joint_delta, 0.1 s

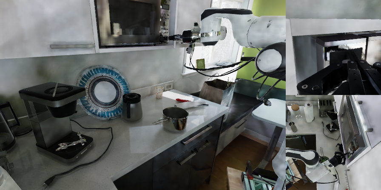R joints -45 10 -2 -79 85 132 -87, 633 -463 560, 100 2 -9, -2 100 1, 0. Camera 323 539 561, 40 -84 -36, -90 -43 0

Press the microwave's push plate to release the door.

R500505500506495502505501
